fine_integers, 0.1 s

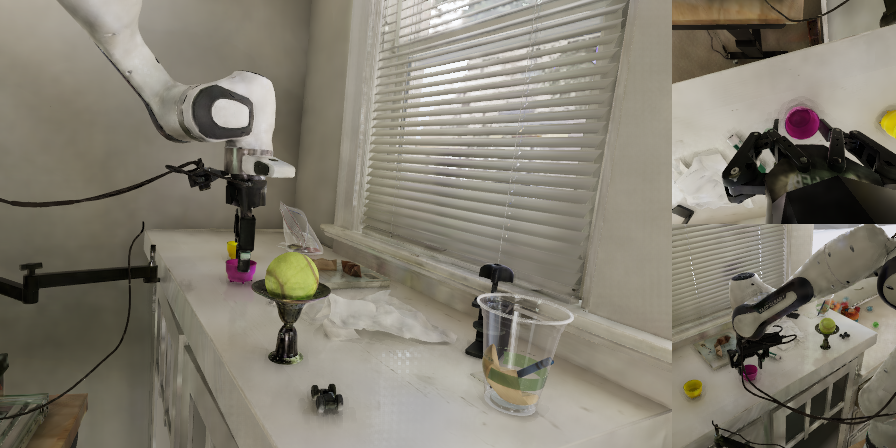R 397 263 34, 0 0 -100, 2 100 0, 71. Camera 317 -591 241, 29 95 -13, 96 -28 9
39655,26268,3380,246,31379,-39,7125

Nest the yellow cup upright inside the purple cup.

39523,26414,4565,228,31409,-63,7229
